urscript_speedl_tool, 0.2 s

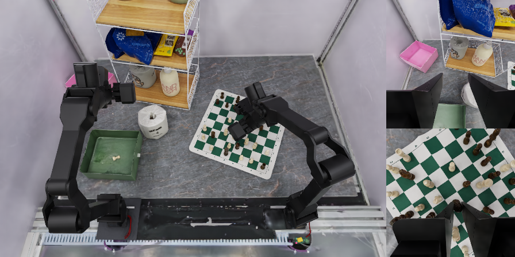R 178 872 503, -18 94 29, 83 0 55, 10. L -288 660 528, -1 64 76, 100 0 1, 39. Camera 946, -3 87 50, 100 3 0

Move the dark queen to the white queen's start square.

speedl(in_tool([-0.004, -0.004, 0.021, 0.00, 0.00, 0.00]), a=5) # right
rq_move(237) # right
speedl(in_tool([0.000, 0.000, 0.000, 0.00, 0.00, 0.00]), a=5) # left
rq_move(136) # left
